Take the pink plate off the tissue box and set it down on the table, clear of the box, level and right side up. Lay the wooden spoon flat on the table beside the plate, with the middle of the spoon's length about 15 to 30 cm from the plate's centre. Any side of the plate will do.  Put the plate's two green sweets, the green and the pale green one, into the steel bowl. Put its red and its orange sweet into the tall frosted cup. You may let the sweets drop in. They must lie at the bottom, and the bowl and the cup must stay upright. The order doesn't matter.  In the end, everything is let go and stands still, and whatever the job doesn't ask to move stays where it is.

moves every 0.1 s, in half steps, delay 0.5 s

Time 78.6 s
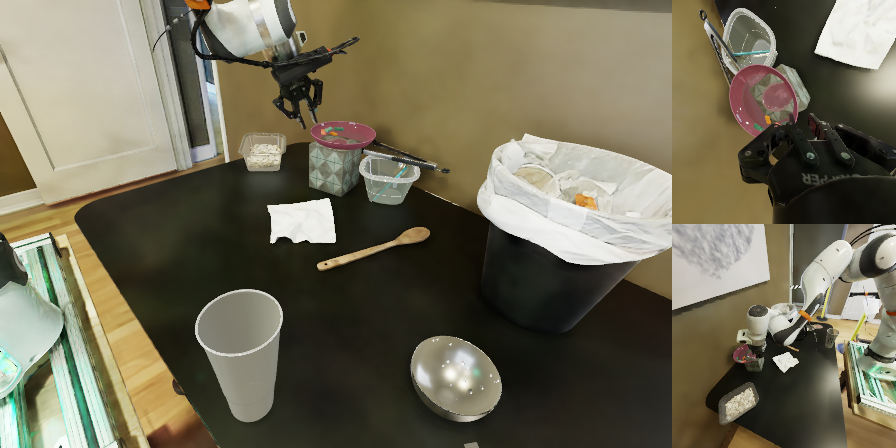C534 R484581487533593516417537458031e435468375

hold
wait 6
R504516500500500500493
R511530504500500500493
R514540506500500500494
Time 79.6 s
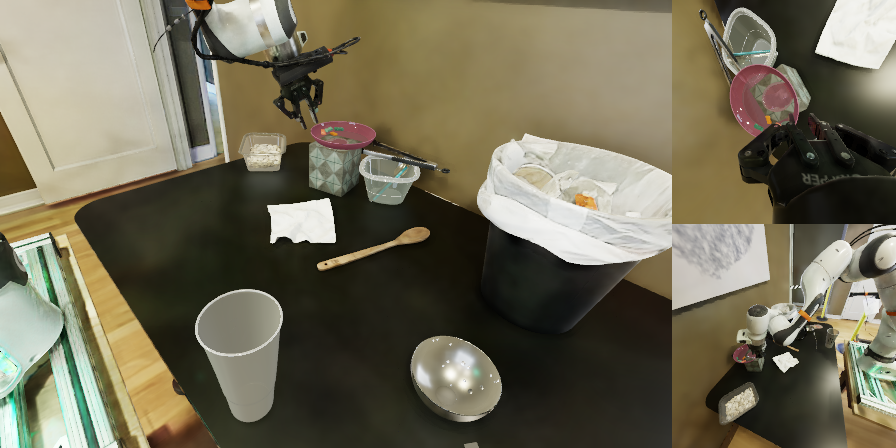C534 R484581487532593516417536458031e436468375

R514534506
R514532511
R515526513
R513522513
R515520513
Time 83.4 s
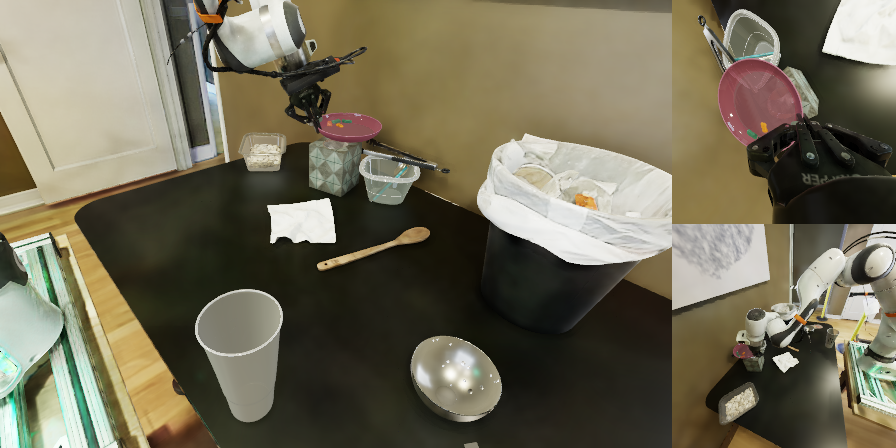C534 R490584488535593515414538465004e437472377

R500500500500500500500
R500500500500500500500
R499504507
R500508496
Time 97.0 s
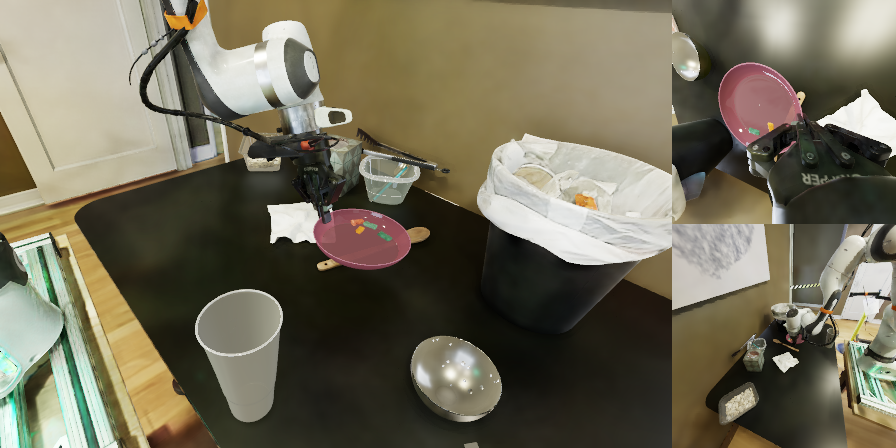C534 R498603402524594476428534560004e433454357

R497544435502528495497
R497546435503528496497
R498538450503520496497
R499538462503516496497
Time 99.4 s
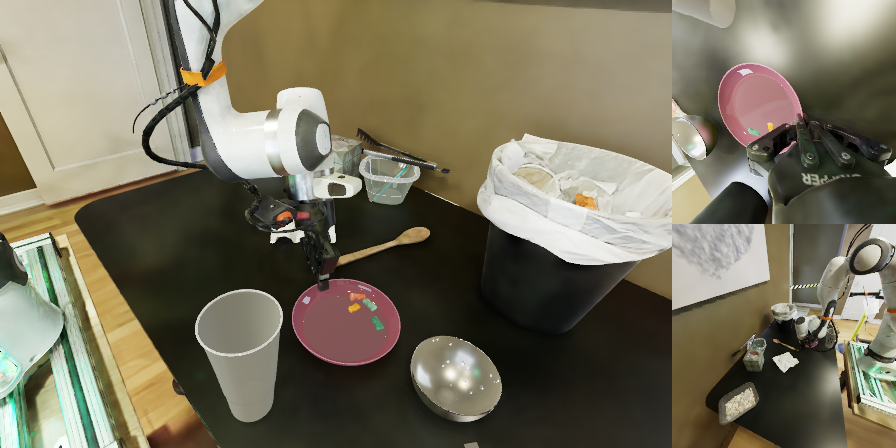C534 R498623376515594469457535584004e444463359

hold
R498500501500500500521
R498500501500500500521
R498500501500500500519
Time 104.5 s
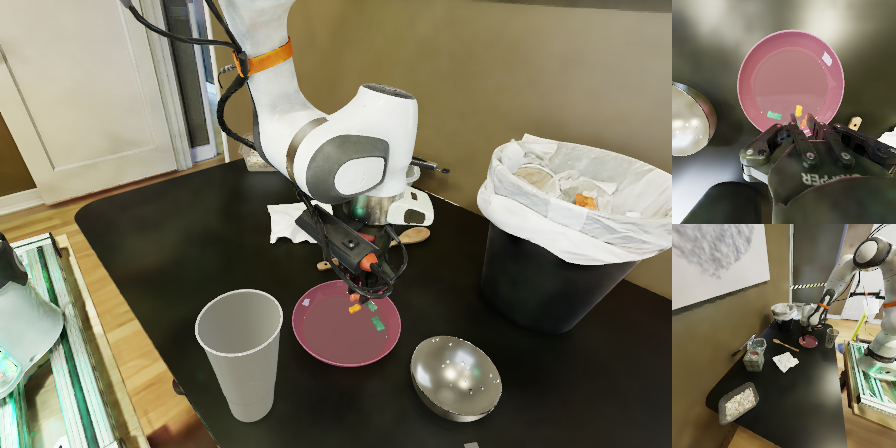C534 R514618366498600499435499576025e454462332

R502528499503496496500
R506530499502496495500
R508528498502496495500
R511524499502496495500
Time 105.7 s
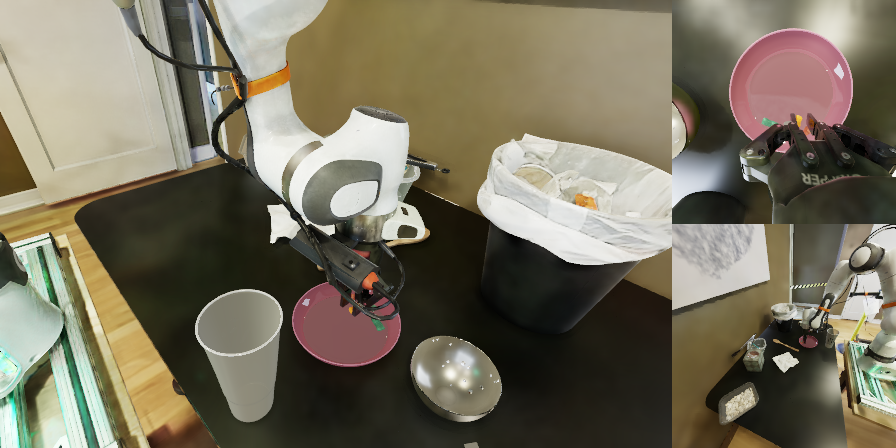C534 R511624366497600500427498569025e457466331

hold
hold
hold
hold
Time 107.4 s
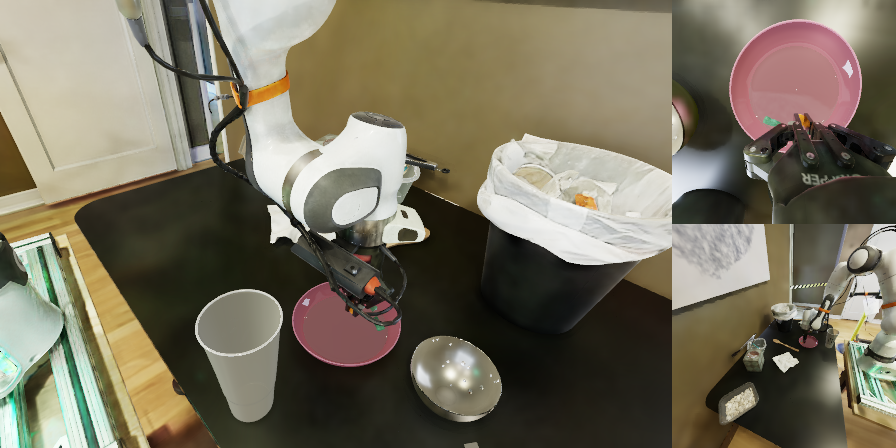C534 R513626366500600501426499568012e458467331

R474374475499482503490
R459354458499476503490
R443348439497472504490
R428350426497470504490
R434392439497476504490
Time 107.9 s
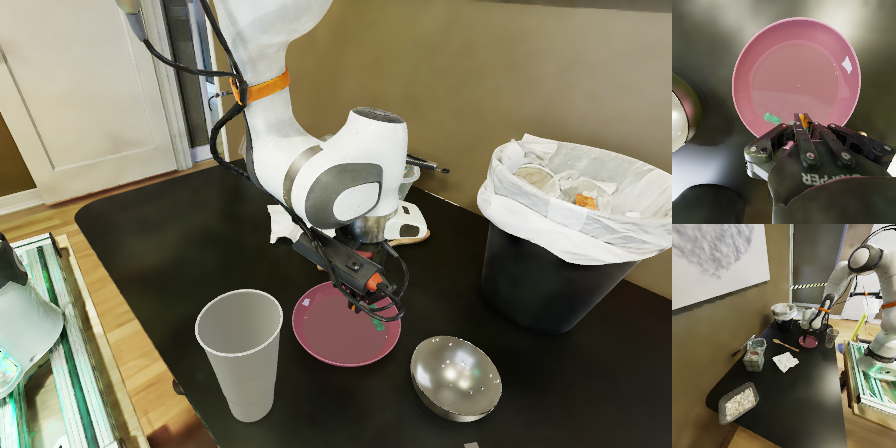C534 R514623367501600501426500567011e456465331

R426398432497476504490
R422400427497474504490
R414394415497470504490
R408390403496468500490
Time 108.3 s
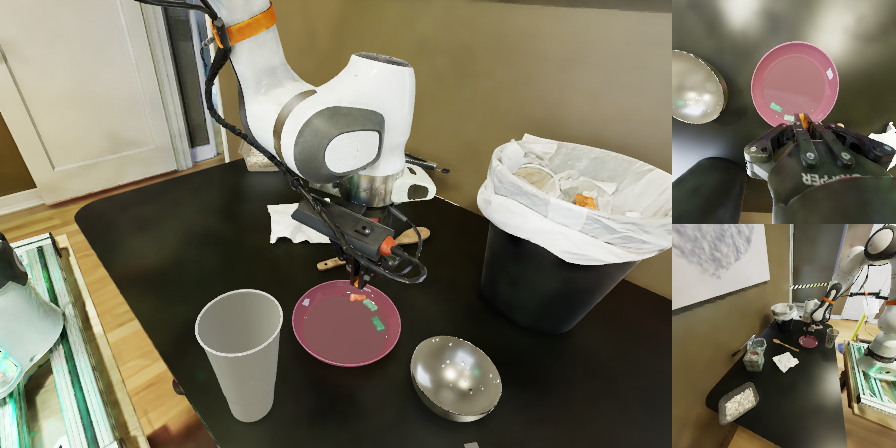C534 R513605364501600502419500559011e445454326

R407402401495470498490
R408418407495472498490
R412434412496476500490
R414456415497476499490
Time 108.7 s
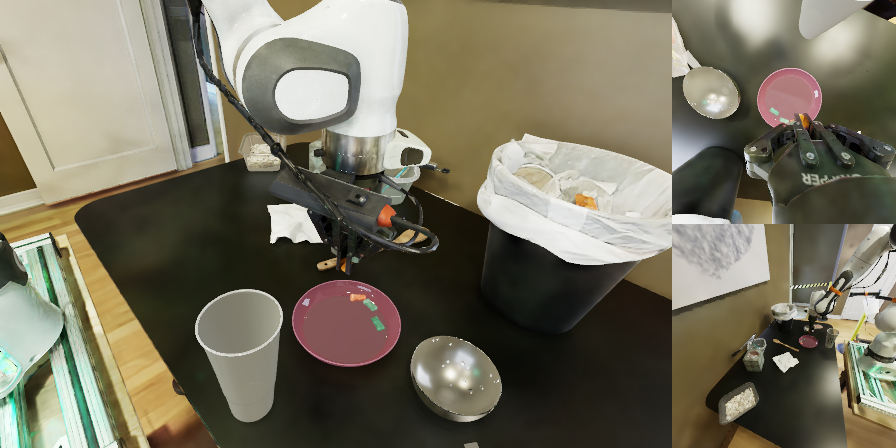C534 R506591356500600503413498550011e427444326

R415474422500476500490
R416486430500478500490
R433492450503484501490
R444502463503486501490
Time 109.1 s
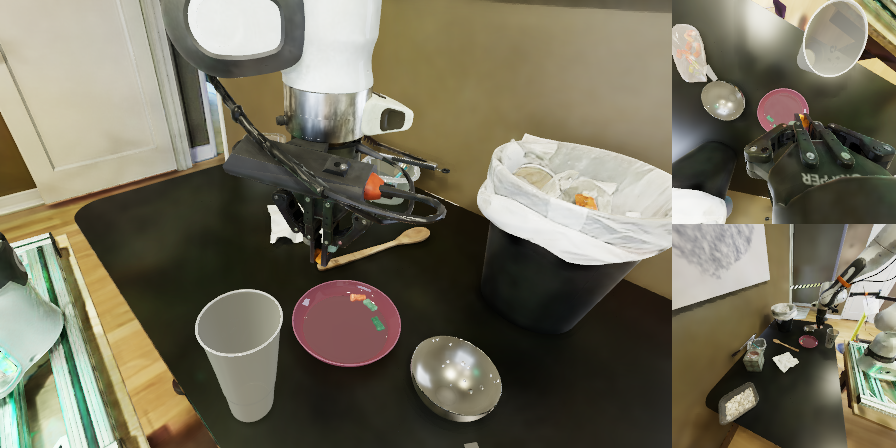C534 R496578343500600501407499537011e406438332

R453510472503486501490
R456516475503486501490
R463516478504488500490
R470514479504490498490
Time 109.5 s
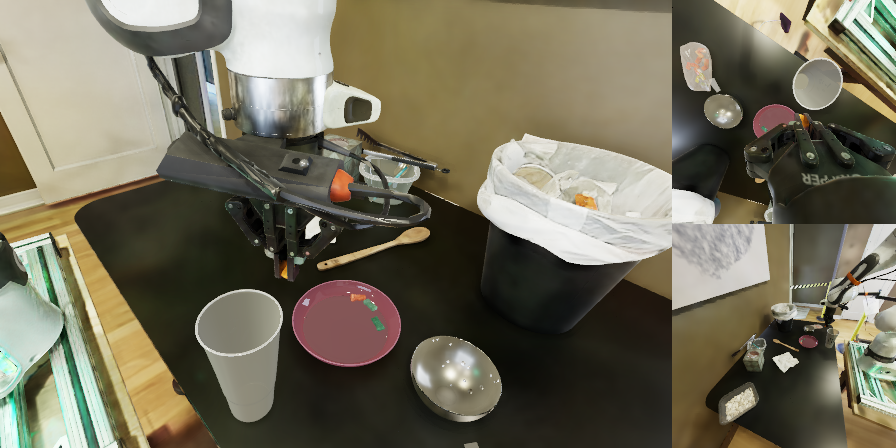C534 R487574331500600499404500528011e393438335

R474512484504492498490
R478510486504492498490
R480508487503492496490
R480508487503492496490
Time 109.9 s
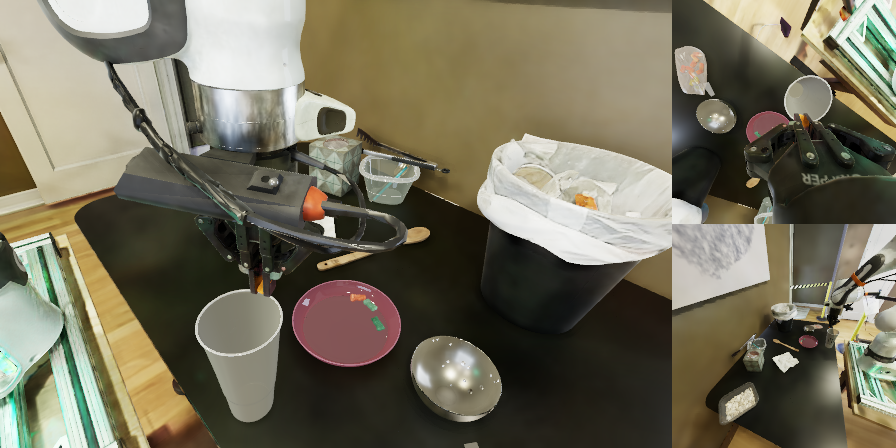C534 R481576326499600499403499523011e389438335

R480508487503492496490
R482506491501494497490
R486502494
R489500496
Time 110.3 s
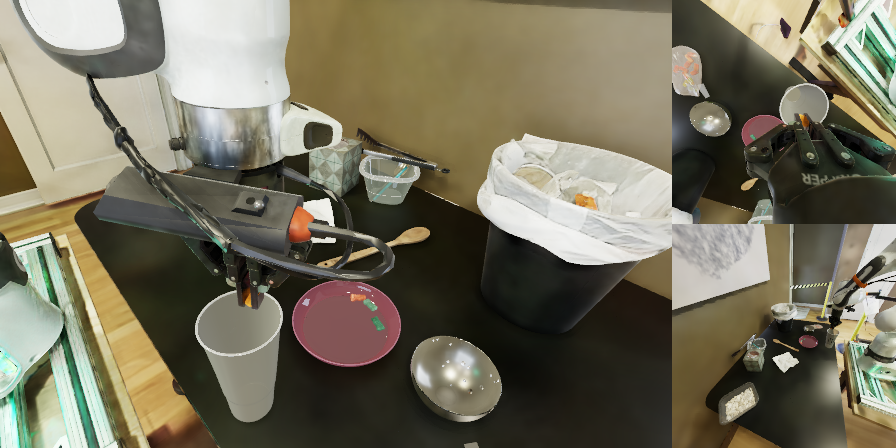C534 R478578324498600500402498520011e389438334

R492498497
R492498497
R492498497
R492498497
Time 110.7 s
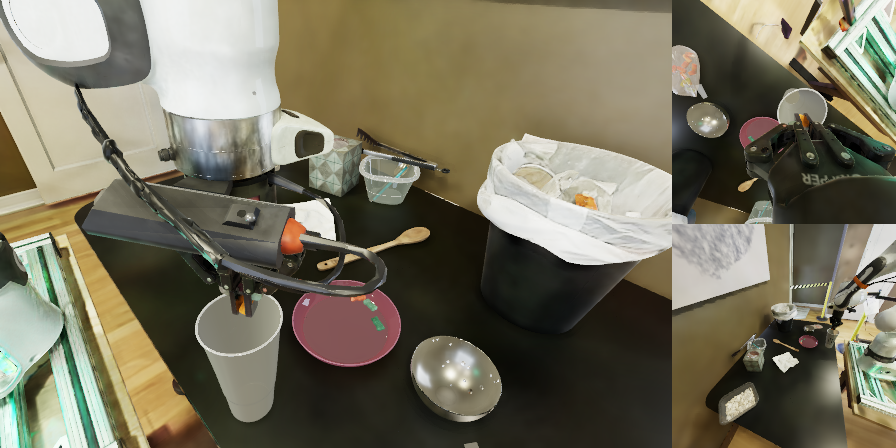C534 R477579322499600500402499519011e389438334

R495498498
R497498499
hold
hold
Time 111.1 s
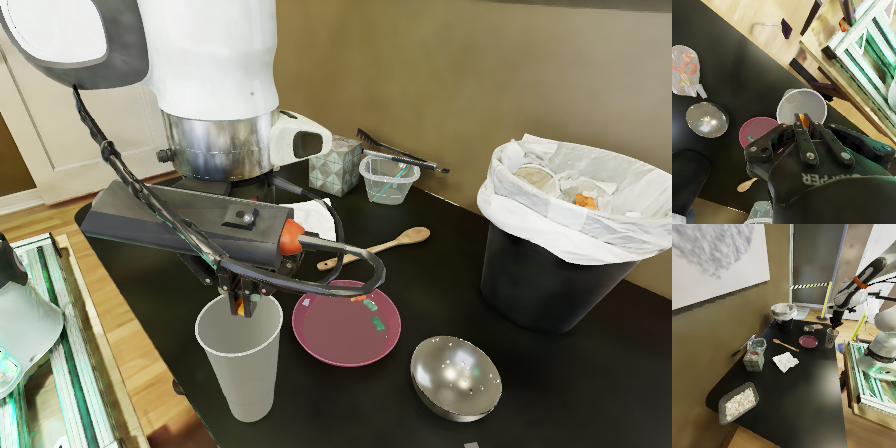C534 R476580322499600500402499518011e388438334

hold
hold
hold
R500502500501500502514
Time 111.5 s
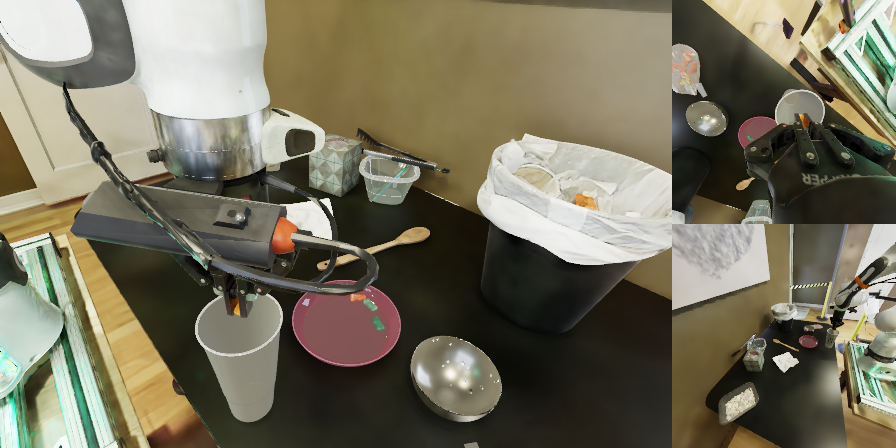C534 R476579322500600500401500517011e386438335

R500500500501500502512
R508494507501498502512
R516486514501494502500
R536476532501490502500
R552468548501484502500
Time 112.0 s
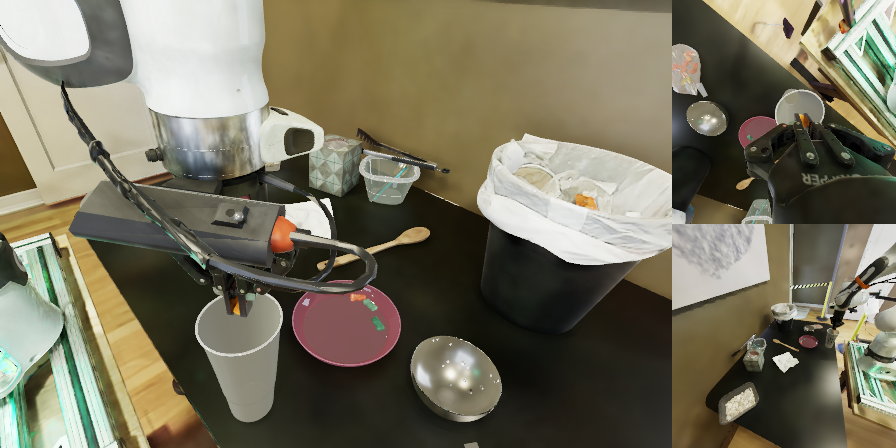C534 R476579322500600500401500517011e386438335

R565476564502480504500
R571490572503478505500
R571504572501478506500
R571526567502480508500
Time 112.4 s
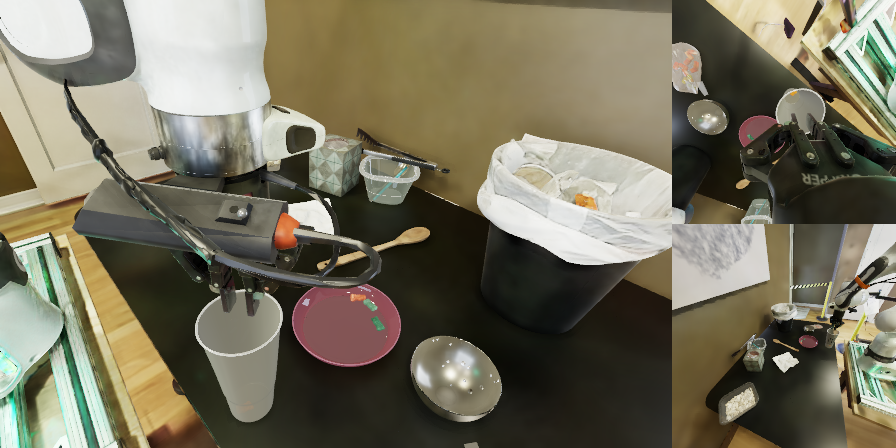C534 R477578323501600500401501515024e386438335

R572540565500480509500
R576550563501482506500
R560544549500488504500
R560552549500488504500
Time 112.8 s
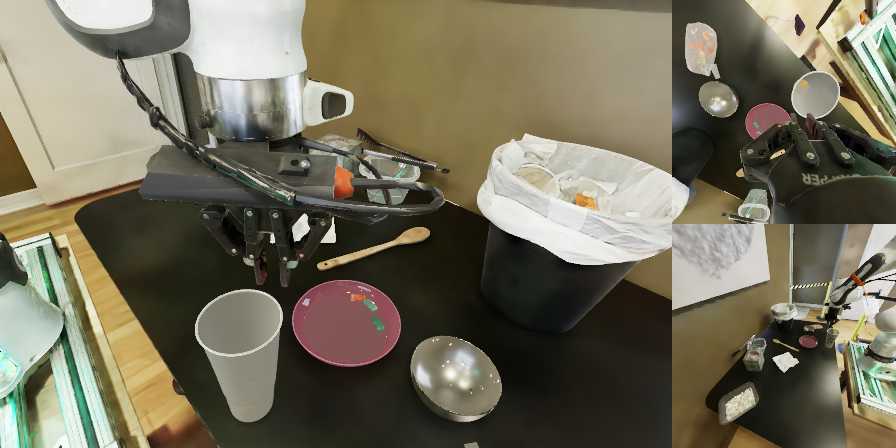C534 R485574331503600500400503506024e389438335

R561558548499486503500
R567564554499484503500
R553554545499488503500
R553562545501488502500
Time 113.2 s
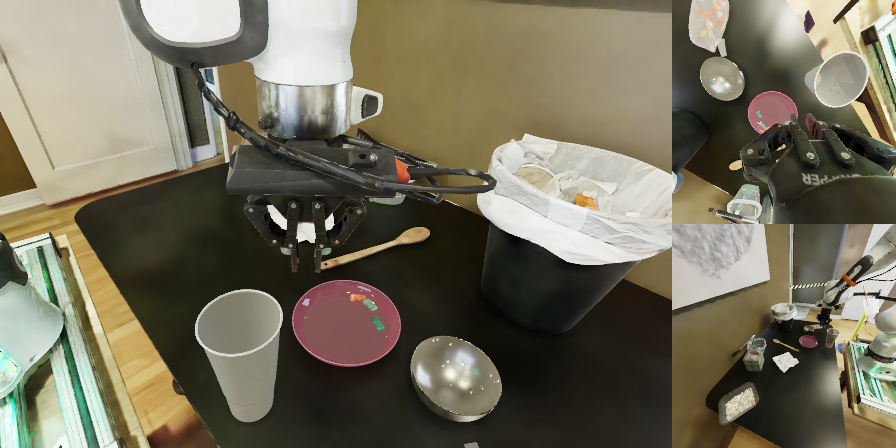C534 R494578340501600501400501495024e402438332

R557568543501488502500
R561576546499484503500
R551564535499490503500
R552570532499490503500
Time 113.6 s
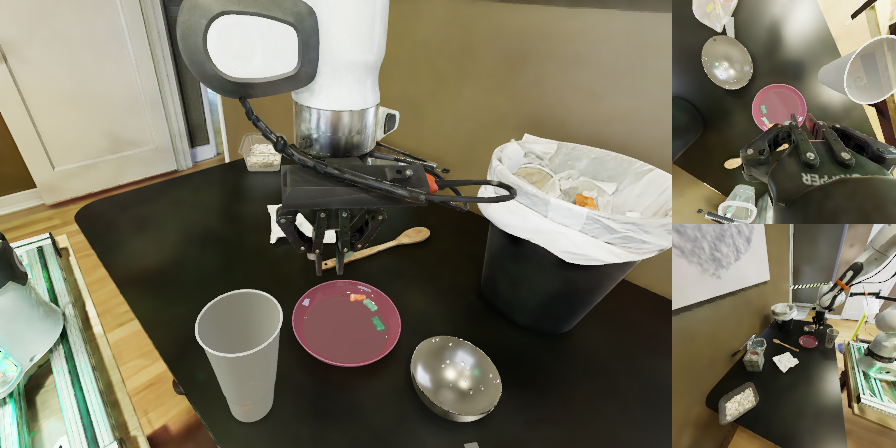C534 R501584346501600500401501486024e415440329

R553576532498488501500
R556582533497486499500
R547572528496488500500
R543568524496490502500
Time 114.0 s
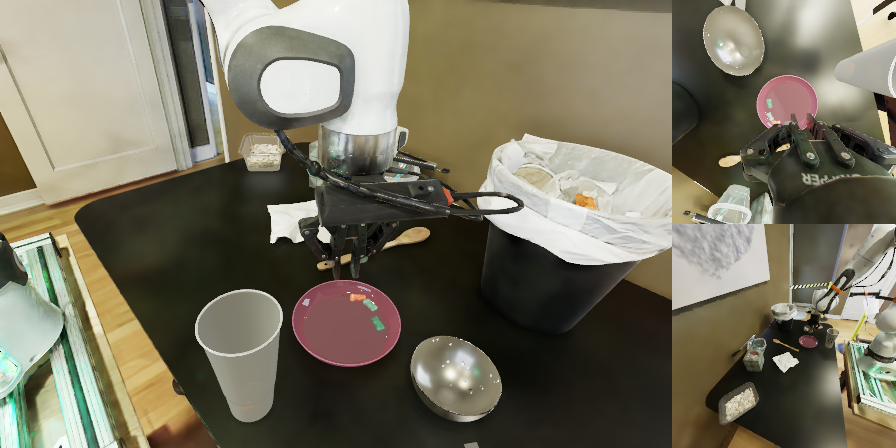C534 R507592352500600501403501477024e428444326

R539562516496492500500
R537556513496492500500
R533550508495494498500
R529546506495494498500
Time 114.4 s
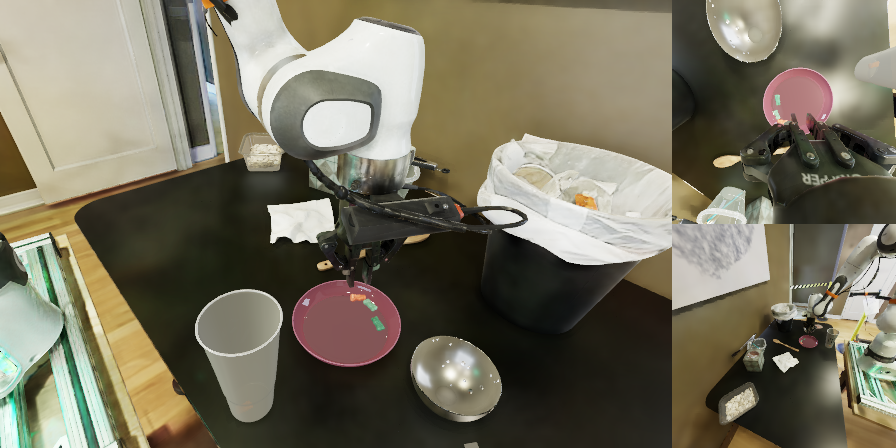C534 R512600357500600502405501470024e439450325

R526540503495496498500
R523536502495496498500
R522532500495496498500
R521532501495496498500
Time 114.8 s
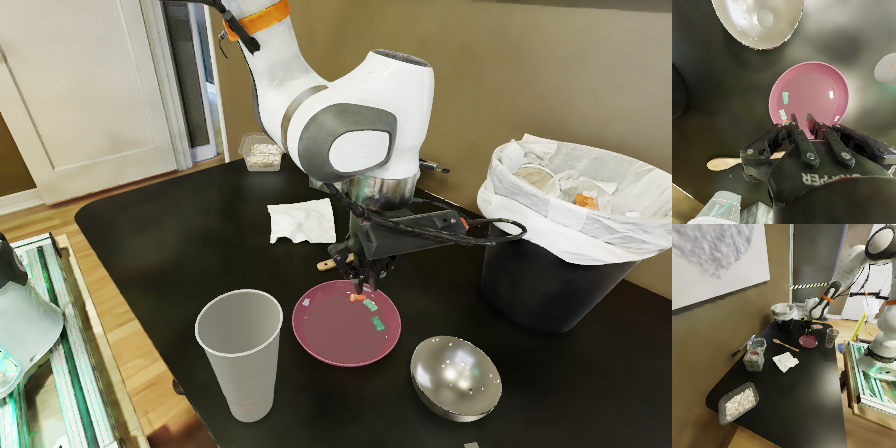C534 R516607361499600503406500465024e447456325

R520532499495496498500
R519528497495498498500
R515524495495498498500
R514520493495498498500
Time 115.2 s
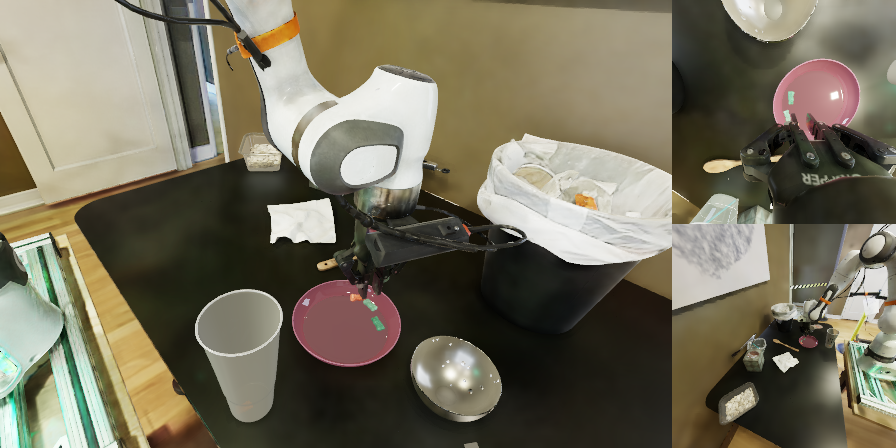C534 R518611363499600503407500462024e451459326

R513518491495498498500
R512516492495498498500
R511516490495498498500
R510514493
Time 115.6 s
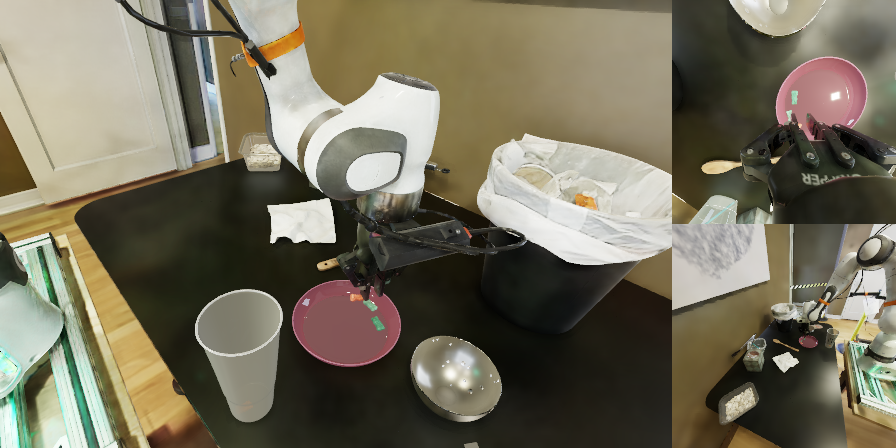C534 R519613364499600503408500461024e453461326

R507510496
R504506500
hold
hold
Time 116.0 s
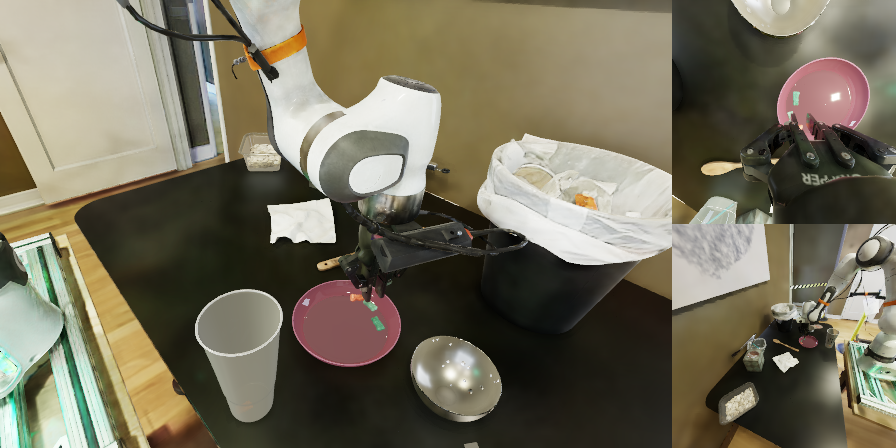C534 R520614364499600503408500460024e454462326

R497496499
R497496499
R497496499
R497496499
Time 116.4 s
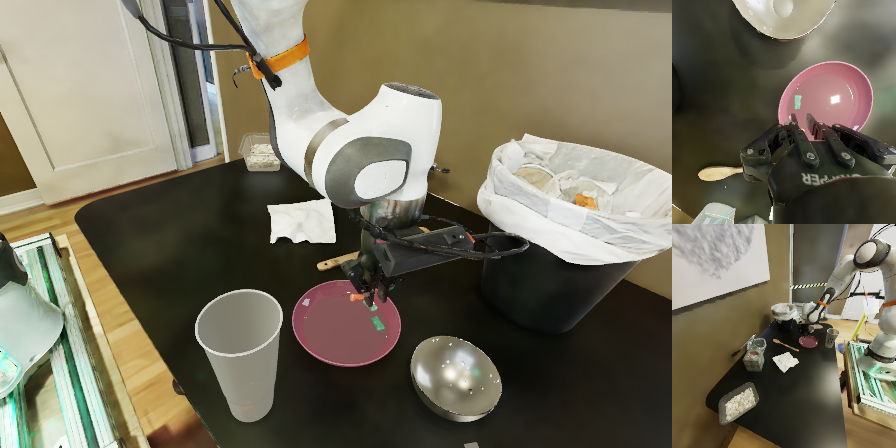C534 R521616363499600501408500460024e455463327

R497496499
R497496499
R497496499
R497496499
R497496499
R497496499
R497496499
R497496499
R496498497
R495498498
R495500498
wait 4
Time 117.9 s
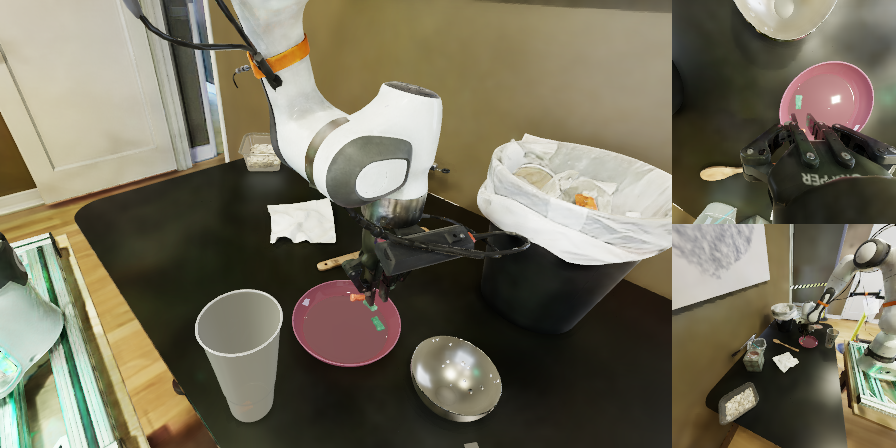C534 R521615363499600501408500460024e455463327

hold
R506516490
R509528482500498500500
R514536478
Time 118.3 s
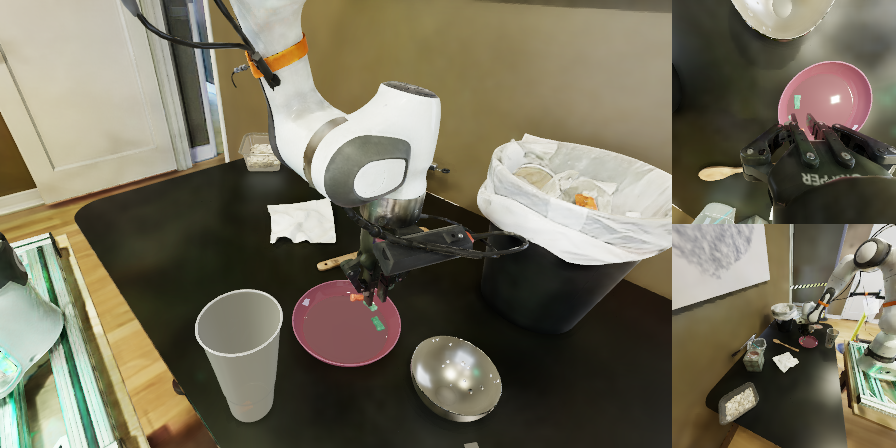C534 R521615363499600501408500460024e455463327

R513540480
R512542488
R513542494
R515540499
R516538501
R517536503
R517534503
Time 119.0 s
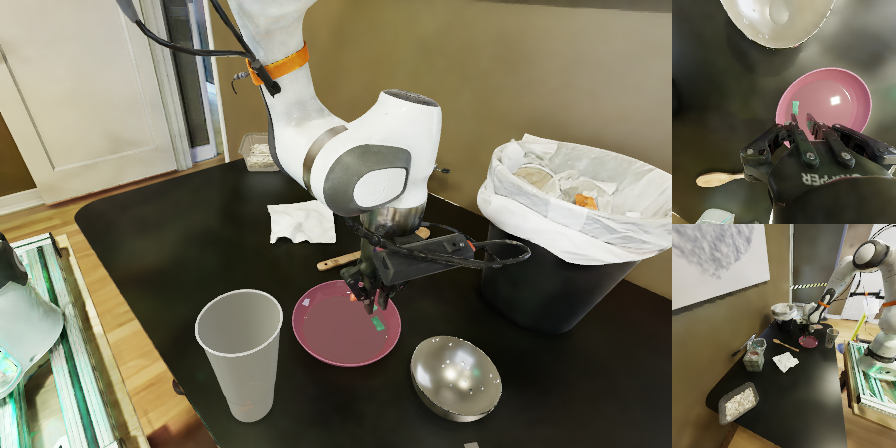C534 R521618360499600500408499461024e456464327

R517530503
R515528504
R515528504
R515524504
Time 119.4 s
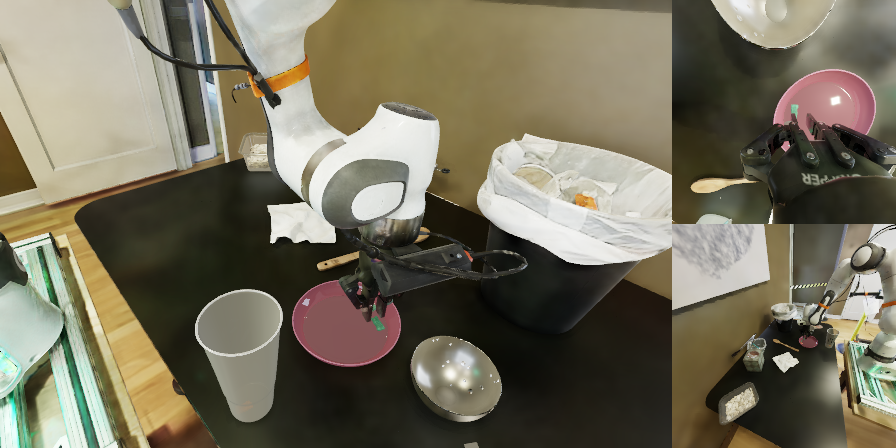C534 R520621359499600501408499461024e457466326

R515522504
R515520504
R515520504
R515520504
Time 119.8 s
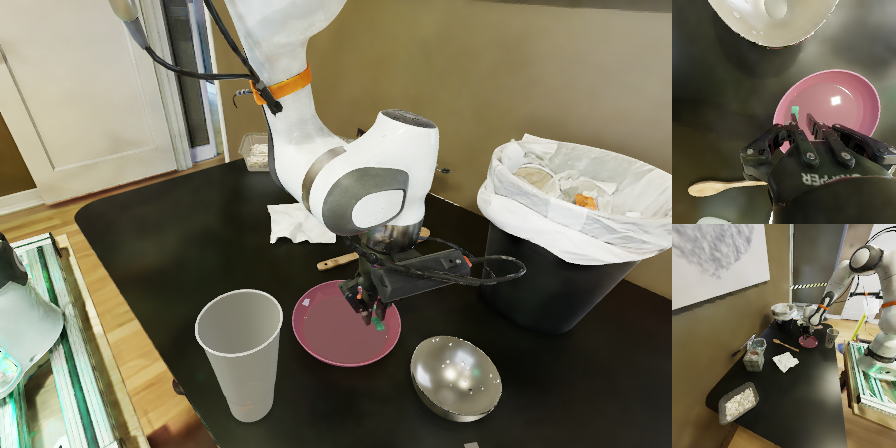C534 R520623359499600501408499460024e459467326

R513518505
R509514505
R506508504
hold
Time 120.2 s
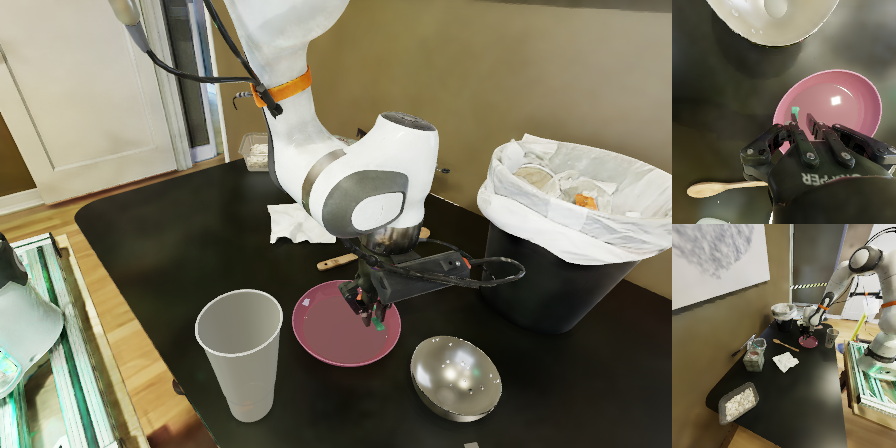C534 R521623359499600501408499460024e459468326

hold
R496500497
R496500497
R496500497
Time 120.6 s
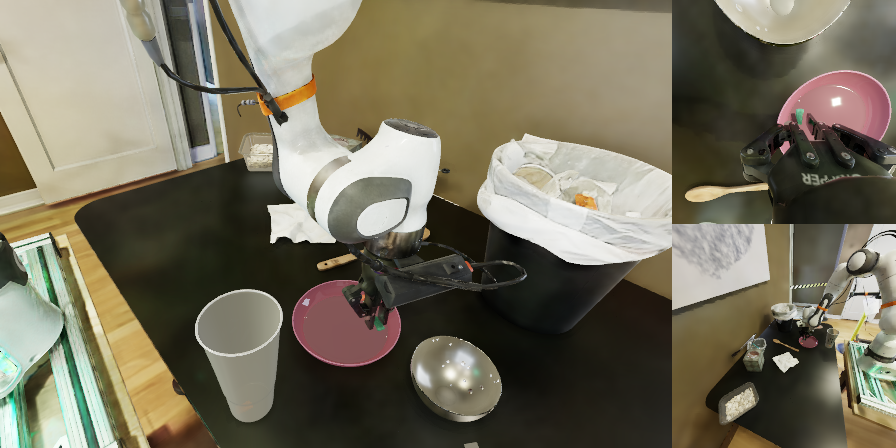C534 R522626359499600501409500459024e461470327

R496500497
R496500497
R496500497
R496500497
R496500497
R496500497
R496500497
R496500497
R496500497
R496500497500498500477
R496502497500498500477
R495502498500498500480
R496502500500498500489
R496484500500498500490
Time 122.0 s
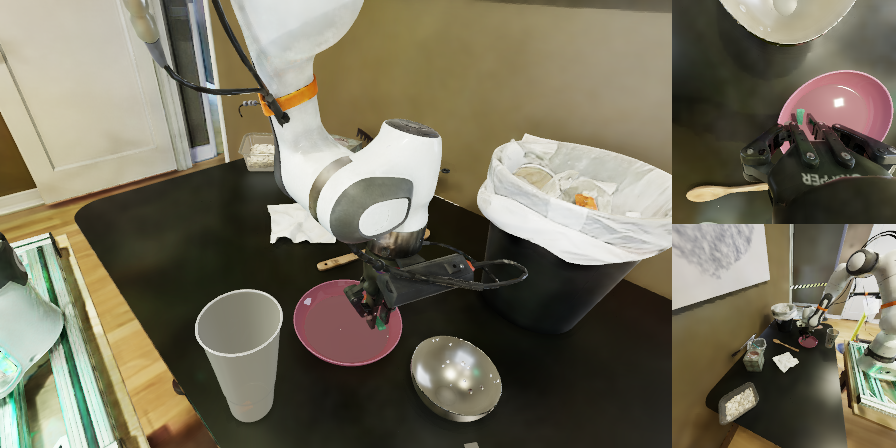C534 R523626360500600501409500459024e461470327

R496466500500500500490
R498434496500498500490
R503402492
R523378466500496500490
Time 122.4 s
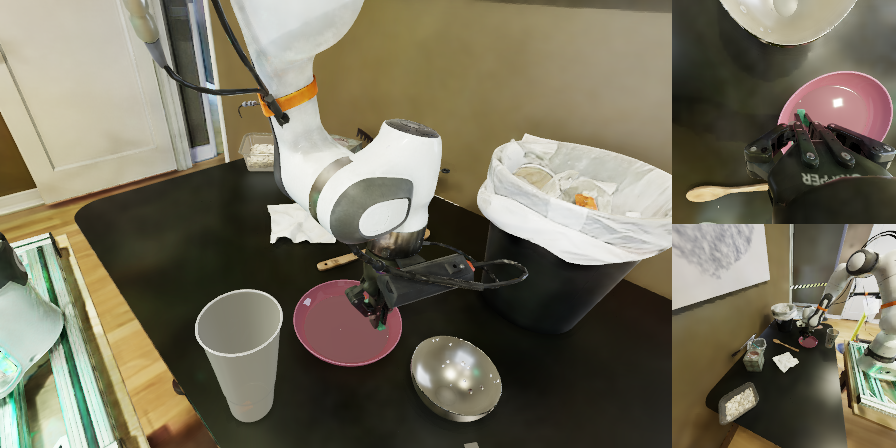C534 R523626359500600501409500459011e460469327

R539366443500494500490
R547388428
R548416425501496502490
R550440433504496503490
R553462440504496503490
R559474444505496502490
